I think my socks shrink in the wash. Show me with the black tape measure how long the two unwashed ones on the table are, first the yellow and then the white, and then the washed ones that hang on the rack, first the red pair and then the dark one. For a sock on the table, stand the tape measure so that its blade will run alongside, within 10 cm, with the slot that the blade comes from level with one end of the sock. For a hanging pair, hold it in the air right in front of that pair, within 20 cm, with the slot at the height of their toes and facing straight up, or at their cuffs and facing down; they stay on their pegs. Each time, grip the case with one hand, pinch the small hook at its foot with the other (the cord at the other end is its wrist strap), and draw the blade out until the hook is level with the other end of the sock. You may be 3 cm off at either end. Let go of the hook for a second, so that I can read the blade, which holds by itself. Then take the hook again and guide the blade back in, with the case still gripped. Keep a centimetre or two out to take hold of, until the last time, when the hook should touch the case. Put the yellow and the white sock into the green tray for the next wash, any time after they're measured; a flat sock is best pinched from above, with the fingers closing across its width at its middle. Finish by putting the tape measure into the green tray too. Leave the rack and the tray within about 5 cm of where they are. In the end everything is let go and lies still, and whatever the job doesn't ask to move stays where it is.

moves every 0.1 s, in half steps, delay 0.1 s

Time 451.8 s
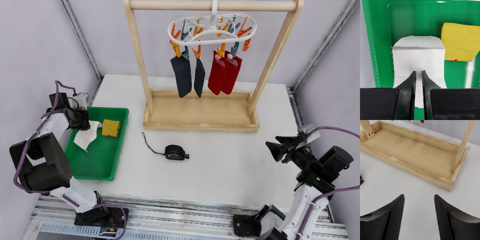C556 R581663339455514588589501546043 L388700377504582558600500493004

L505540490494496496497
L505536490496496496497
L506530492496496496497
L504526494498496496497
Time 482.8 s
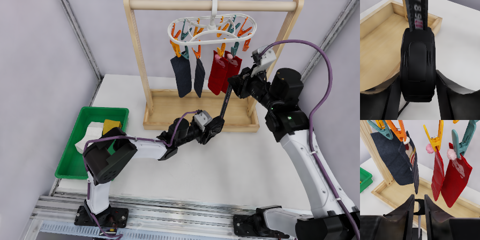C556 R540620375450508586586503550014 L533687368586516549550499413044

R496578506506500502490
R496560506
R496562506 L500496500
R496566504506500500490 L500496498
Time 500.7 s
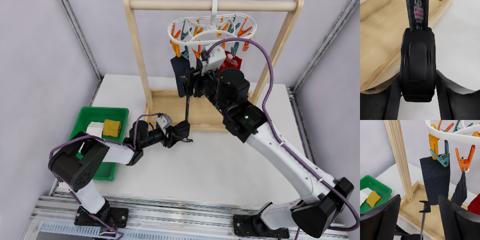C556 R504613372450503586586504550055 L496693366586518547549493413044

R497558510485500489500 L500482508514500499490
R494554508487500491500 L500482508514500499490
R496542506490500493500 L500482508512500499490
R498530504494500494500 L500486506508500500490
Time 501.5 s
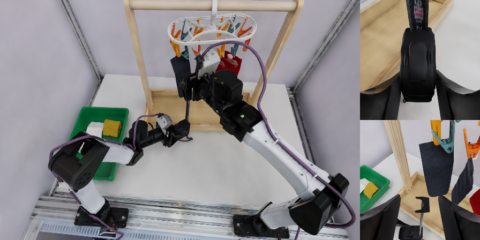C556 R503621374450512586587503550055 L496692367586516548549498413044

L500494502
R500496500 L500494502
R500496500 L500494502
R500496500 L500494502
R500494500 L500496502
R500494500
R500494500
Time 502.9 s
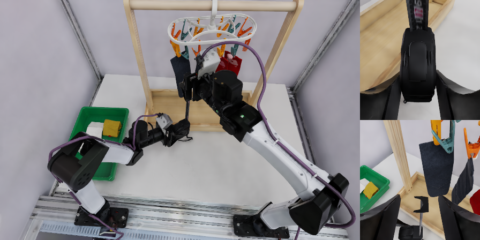C556 R503621374450511586587503550055 L496691367586516548549498413044

hold
hold
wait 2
L500504498
R500498500500500500460
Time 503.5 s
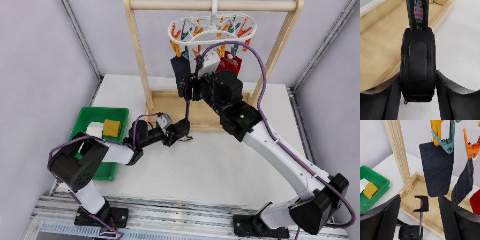C556 R503621374450511586586503550055 L496691368586515548549498413044

R500498500500500500460
R500498500500500502460
R500498498500498502482
R498498498498498502487
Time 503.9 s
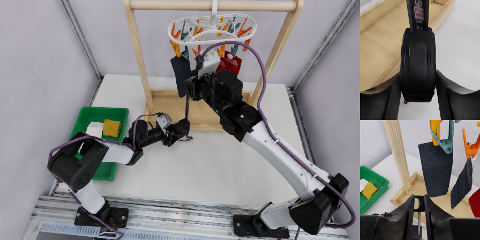C556 R503621374450511586587502550014 L496691368586516548549498413044

R498498498498498502487
R498498498498498502487
R496496498504498504490
R494492500508498508490
R494510502511498509490
R494522502513498509490
R494542502511500509490
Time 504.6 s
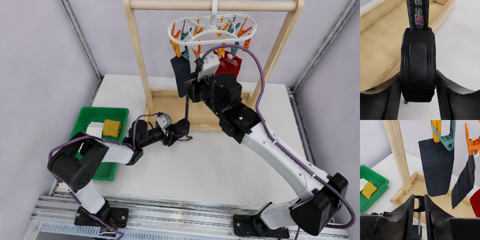C556 R503624374450510586587502550014 L496691368586516549550498413044

R492552500511500509490 L502502498
R494536502511500509490 L504502498
R496538502511500509490 L504500498
R496540502511502509490 L504498498
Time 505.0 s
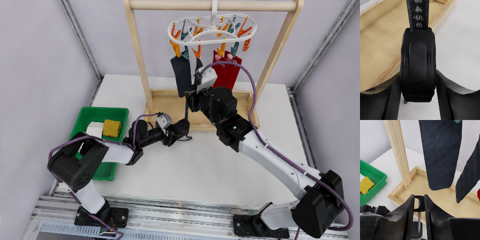C556 R503636374450510586586503550014 L496691368586516549550498413044

R496538502510502507490 L504498498
R496548502508502508490 L504498498
R496556504508502506490 L502498498
R496556504506502506490
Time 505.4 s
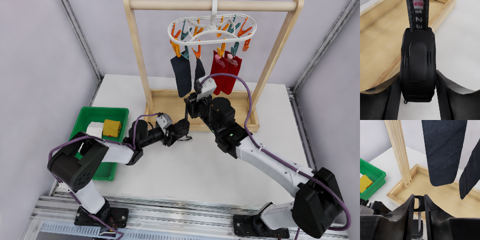C556 R503644373449507586586504551014 L496691368586516549550499413044

R494570506502502502490
R494578506 L504498498
R494574506 L504498498
R496576506500502498490 L504498498
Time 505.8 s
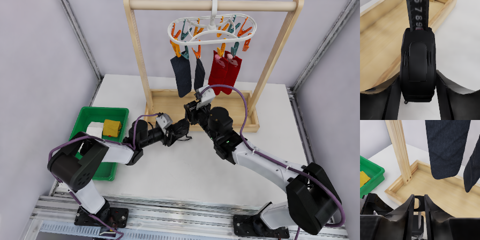C556 R503654373449505586586504551014 L496691368586516549550499413044

R496566506498502496490
R498558504
R498552504
R500550504498502496490
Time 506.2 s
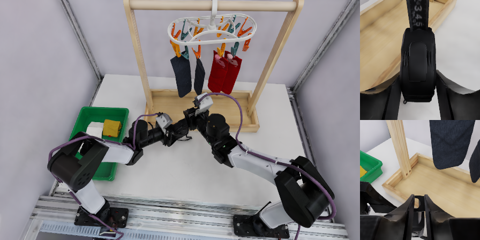C556 R502663373449507586586504551014 L496691368586516549550498413044

R500546504496502494490
R502540504496502494490
R502542504496502494490
R502544502496502494490
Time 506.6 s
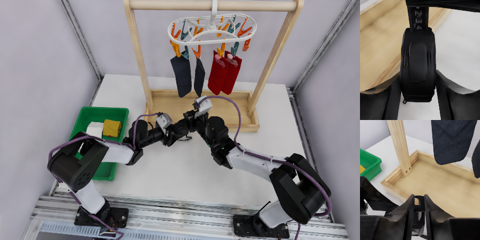C556 R502666372449507586586504551014 L496691368586516549550497414044

R502542502496502494490
R502542502494502492490
R502544502494502492490
R502542502494502492490
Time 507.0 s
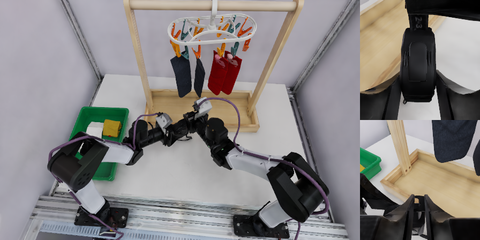C556 R502668372449507586586504551014 L496691368586516549550497414044

R502542502494502492490
R502538502494502492490
R502536502494502492490
R504534502494502492490
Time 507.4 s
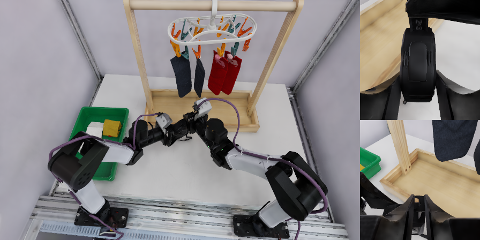C556 R502669372449507586586504551014 L496691368586516549550497414044

R504526502494502492490
R504518500496502494490
R504514500496502494490
R504514500496502494490
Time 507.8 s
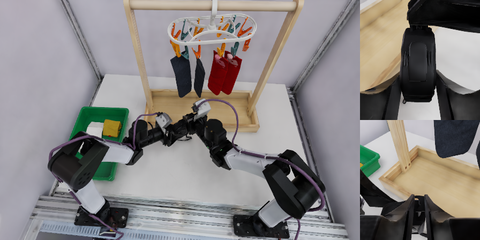C556 R501671373449508585586504551014 L496691368585516549550496414044

R504514500496502494490
R504512500
R504510500
R502506500
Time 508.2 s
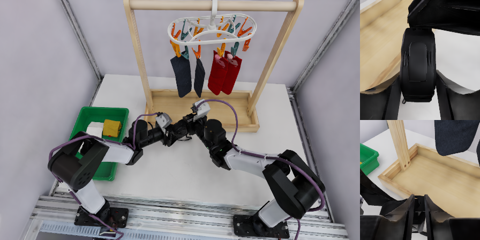C556 R502672372449510586586503551014 L496691368586516549550496413044

hold
hold
L498496502
hold
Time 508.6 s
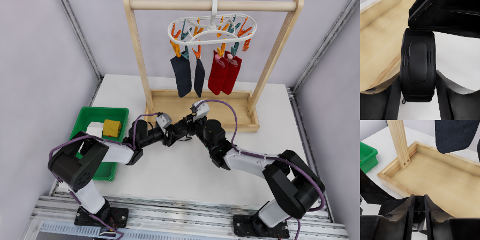C556 R502673372450511586586503551014 L496691368586516548550496413044

hold
hold
hold
R500496500498500500517
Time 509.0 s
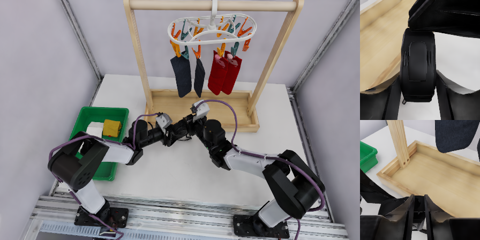C556 R502673372450512586586502551014 L496691368586516548549497413044

R500496498498500500517
R500482500498500500515
R498456504504500506500 L496502504496494498490
R496446504506498506500 L498500504496494496490
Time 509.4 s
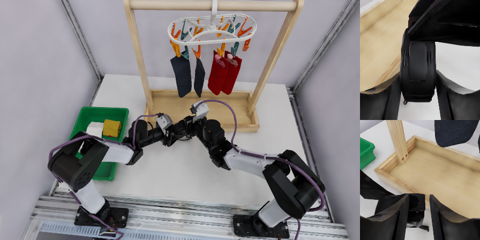C556 R502676372450516585587502550029 L496691367587516547548500412044

R496438504509498510500 L496500504496494496490
R496440504511498509500 L496500502496494496490
R496442502511498511500 L496502502494494498490
R496444502511498511500 L496506502494494498490
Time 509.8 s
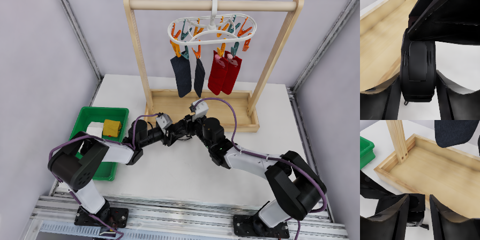C556 R502675372451517585587501550029 L496690368587514547548500412044

R496446502511498511500 L496508502494496500490
R496446502511498511500 L496508502496496500490
R496446502511498511500 L496506502
R496448504511500511500 L496508502
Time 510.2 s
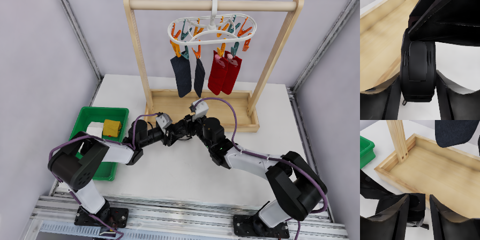C556 R502675372450518585586501550029 L497690368587514548548498412044

R496452506511500511500 L496510500
R498464508509502510500 L498512496
R500478506506502506500 L498512496
R502488506504502504500 L498512496
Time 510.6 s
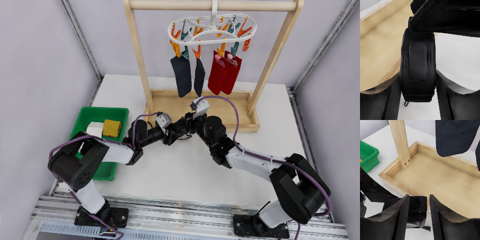C556 R502670372449514585586502551029 L496689368586513549550499413044

R502490504 L498512496
R502494504 L498512496
R500496502 L498512496
L498512496
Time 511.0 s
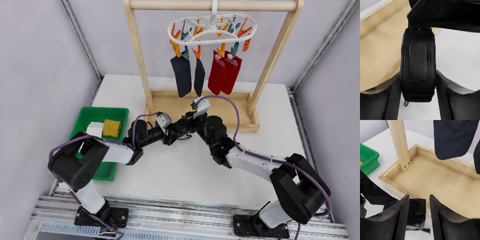C556 R502668372449512585586502551029 L496689368586513549550499413044

L498512496
L500510496
L500510496
L500508496
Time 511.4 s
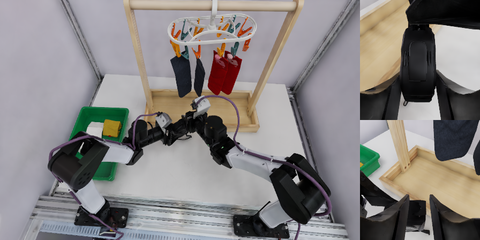C556 R502668372449511585586502551029 L496690368586514549550498413044

L500506496
L500504496
L500504498
L500504498
L500504498
L500504496
R500502498500500500471 L500504498
R500502500500500500471 L500504498
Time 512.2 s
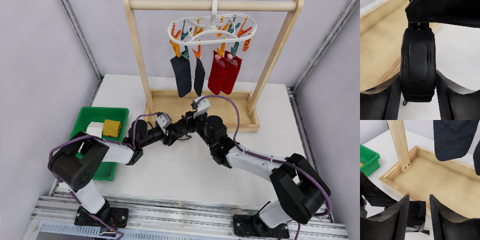C556 R502668372449511585586503551024 L496690368586515549550498413044

R500502500500500500481 L500504498
L500504498
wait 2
R500500500
R498498500502500502500
R498506502504500504500
R498512502
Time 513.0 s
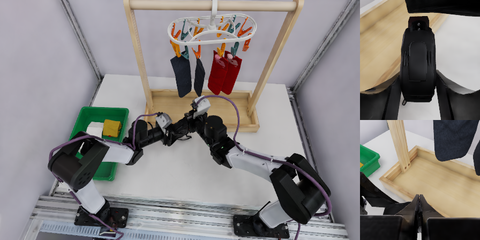C556 R502667372449510585586503551000 L496691368586515549550498413044

R498528500
R500552498
R502570496494500496500
R502574494492500494500
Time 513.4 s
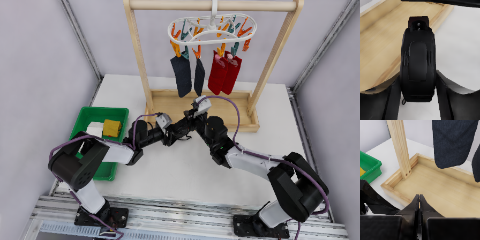C556 R501666373449505586586503551000 L496691368586515549550498413044

R502564494494500494500
R502554494494500494500
R504552492494500494500
R504554492492500494500
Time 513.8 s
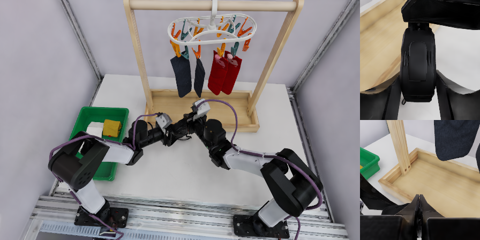C556 R501671373449506586586503551000 L496691368586515549550498413044

R506556492492500494500
R506558492492500492500
R505562490489500491500
R505560490489500491500 L500496500
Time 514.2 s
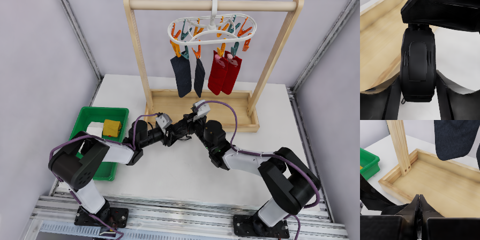C556 R501672373449504586586504551000 L496691368586515549550497413044

R505558490487500491500 L500494502
R507558490487500491500 L500494502
R505558490487500491500 L500494502
R505558490487500491500 L502494500
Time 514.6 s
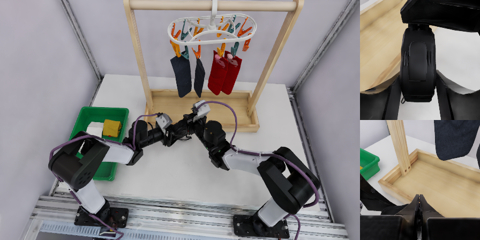C556 R501672373449504586586504551000 L496692368586516549550497413044

R505558488487500491500 L502494500
R505556490487500491500 L500494502
R506544492489500491500 L500492504
R504526496494500494500 L500492504
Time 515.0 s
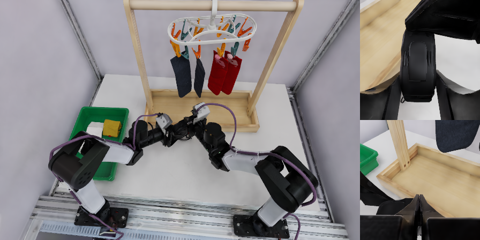C556 R501676373449507586586504551000 L496692367586516548549497413044

R504518498496500494500 L502490502
R504516498496500494500 L500490504
R504516498496500494500 L500488504
R502516498496500496500 L500490504
R502516498496500496500 L500490504
R502514498496500496500 L500490504
R502514498496500496500 L500488504
R502514498 L502488504
R502512498 L502488504
R502512498 L500488506
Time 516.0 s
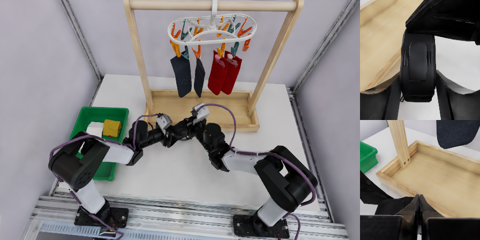C556 R501677372449508585586504551000 L496693367586517548549496413044

R502510498 L500486506
R502508498 L500486506
R502508498 L502484506506498498490
R500506498 L502484506506498498490
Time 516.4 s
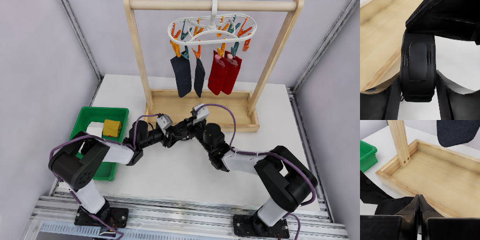C556 R501678372449509585586503551000 L496693367586518548549496413044

R500504498 L502482506506498498490
L502480506508500496490
L502478506508500496490
L502478506508500496490
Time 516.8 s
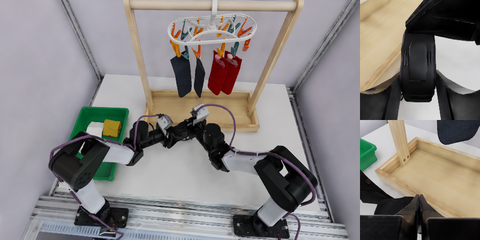C556 R502679372449511585586503551000 L496694366586519547549495413044

L502478506508500496490
R504498496496500496500 L502478508508500496490
R507498490494500494500 L502478506508500496490
R519480477494498494500 L502478506508500496490
R530458464 L502476508510500495490
R545450448 L496484508506498498490
R555446439 L490492507500496502490
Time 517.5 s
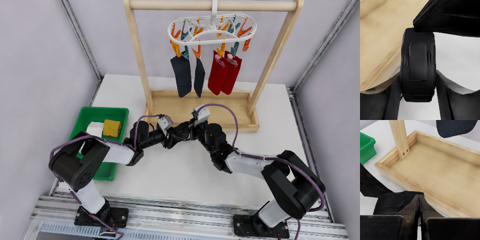C556 R504679368449517585586502551000 L497694366587520546548495412044

R549444449506496504500 L488498505496496504490
R552440455508496508500 L476504499490492509490
R548424459515494513500 L467520490483494513490
R546416460519494517500 L463534482475494517490
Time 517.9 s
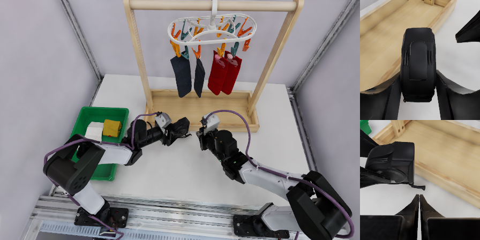C556 R515683358452529583587501550000 L495688367585515550551499414044

R548406457523494519500 L451534477469492520490
R546404460527494519500 L440532471465490524490
R538408468527494519500 L442538471465490522490
R537404472529496518500 L436532467465490524490
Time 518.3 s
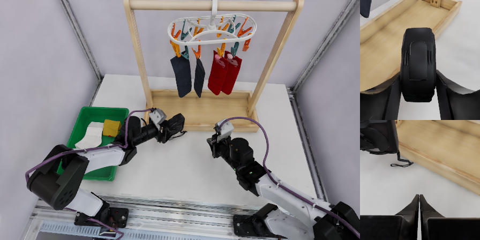C556 R526681349452529583587503550000 L489680367582517554555499417044

R535400476531496518500 L432532468463488524490
R521406487531496516500 L446548469461492524490
R514406493531496516500 L444534471463490522490
R506410500531496514500 L442524473463490522490
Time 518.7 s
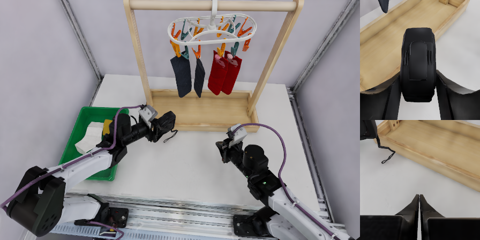C556 R533677344452524584587504549000 L480674365578522559561499421044

R502416504529496514500 L452534472465492520490
R498418508529496514500 L444522473465492520490
R493412510531496514500 L442518469463492520490
R489412513531496514500 L450530471463494520490
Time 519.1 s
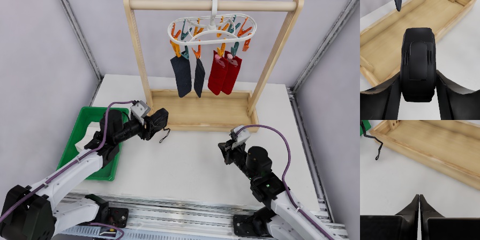C556 R535677342452525584587504548000 L472668364573527563566499425044

R491414513531496514500 L446522467463492520490
R489412513531496514500 L444518463461492520490
R491414515531496514500 L450528465461494518490
R491420515529498513500 L442518467461492518490
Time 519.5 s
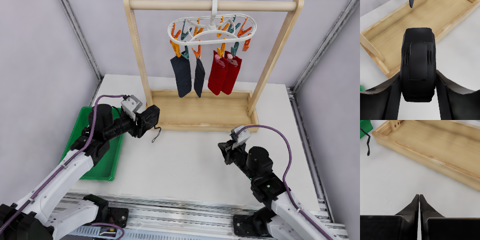C556 R534676342451523584587505550000 L464661362567532567571500429044

R493430514525500511500 L442516465461492516490
R493442512519500509500 L448522465459492516490
R495452510514500507500 L442516465461490514490
R496468506510500505500 L440516461461488512490
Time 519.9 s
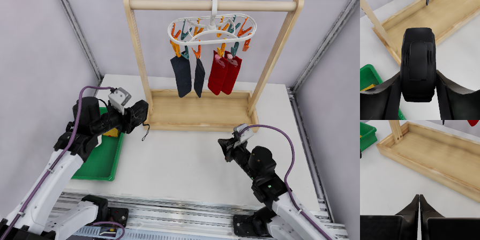C556 R534669343450514585586504550000 L455652361560537571576501435044

R498488502 L440524463459488512490
L434528463458484510490
R500508498 L430534462456482510490
R500510498 L434542463454482508490
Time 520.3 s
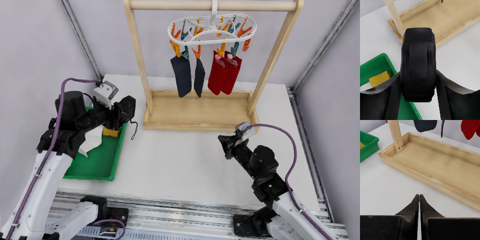C556 R533665344449509586586503551000 L444645359551541576582502443044

R500510498 L426548462452480507490
R500510498 L424550462452478505490
R502510498 L428558462450478503490
R502510500 L428560464450478501490
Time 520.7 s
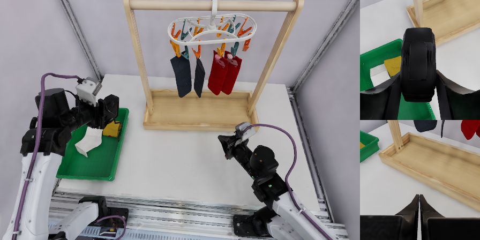C556 R533665344449509586586503551000 L430642357537546580590503457044

R502510500 L428562464448478499490
R500510498 L430564468448478499490
R500510498 L426562468448476497490
R500510498 L428562468450474495490
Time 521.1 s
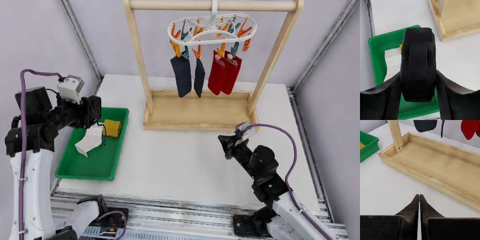C556 R533665344449509586586503551000 L416640354522553582596504472044

R500510498 L428560468450474493490
R502510500 L426570466446472493490
R502510500 L428578464442470493490
R502508500 L450606463433476492490
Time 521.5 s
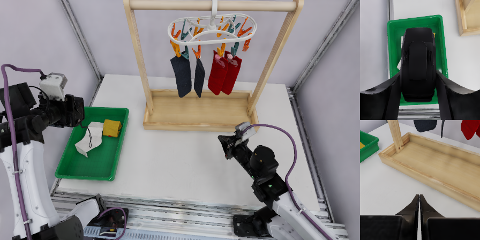C556 R533665344449509586586503551000 L402639352506560580599506489044

R500508498 L472628461427482488490
R500504498 L504648460423490486490
L522658457419494484490
L530638456431498484490
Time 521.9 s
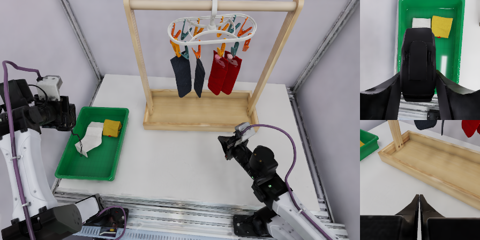C556 R533666344449510586586503550000 L394646351495572570600508499044

L532628454437498479490
L531636446433496480490
L537650446425496480490
L537644446429496480490
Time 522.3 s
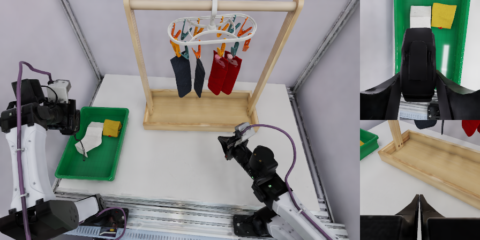C556 R533666344449511586586503550000 L395654351494579561600509498044

L537632446433496480490
L535630438431494482490
L537638436425494484490
L539632436429496482490
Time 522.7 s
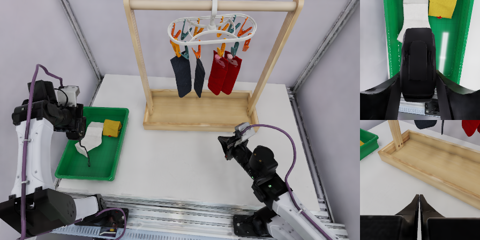C556 R533666344449511586586503550000 L397664352494586551600508498044

L537624434431496484490
L534624426429496486490
L536632426425496486490
L536624426429498486490
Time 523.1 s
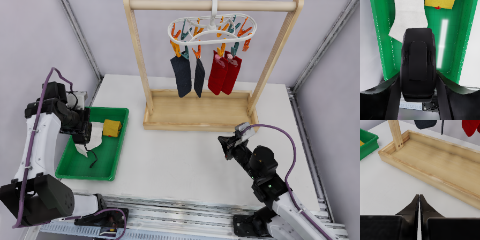C556 R533666344449511586586503550000 L399673353495592540600507497044

L536614420431496486490
L534604414431496488490
L533602412431496488490
L535612410427498488490
